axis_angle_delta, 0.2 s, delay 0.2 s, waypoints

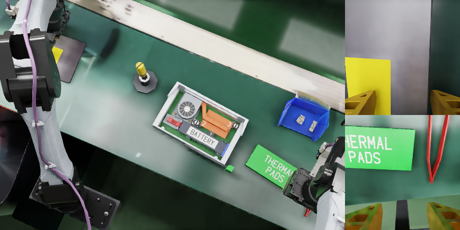R 218 -257 103, 0 0 -100, -10 -99 0, 40. L 356 482 17, -18 25 -95, 98 6 -17, 50. Camera 57 -7 1064, 22 9 -97, 39 -92 0

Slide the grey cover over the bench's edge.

right position: 0.0 0.0 0.0; rotation: 0.91 0.41 -0.09 0.5
left position: -3.8 -0.4 0.6; rotation: -0.45 0.89 -0.04 2.5; gripper: 5.0
